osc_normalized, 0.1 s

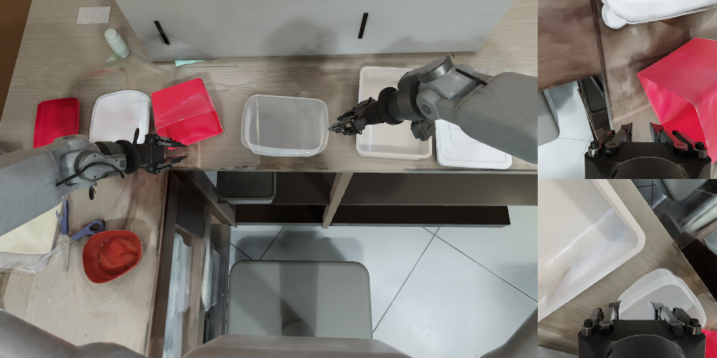R 556 -93 72, 21 55 -81, -76 62 22, 41. L 491 286 60, 38 -43 -82, 89 -7 45, 26. Camera 148 4 918, 30 7 -95, 2 -100 -7

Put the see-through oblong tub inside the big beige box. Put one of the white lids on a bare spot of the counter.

[-0.004, 0.009, 0.006, -0.016, 0.040, -0.099, 0.11, -0.014, 0.088, -0.007, 0.051, 0.045, 0.020, 0.39]
